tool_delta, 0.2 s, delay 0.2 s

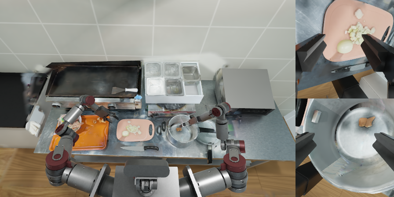R 302 1180 519, -37 92 14, 90 31 31, 80. L -283 1270 608, 51 86 -6, 85 -49 19, 54. Camera 1399, 1 83 55, 100 -1 0

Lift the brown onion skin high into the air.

R500500500500500500501 L569309450555520537501
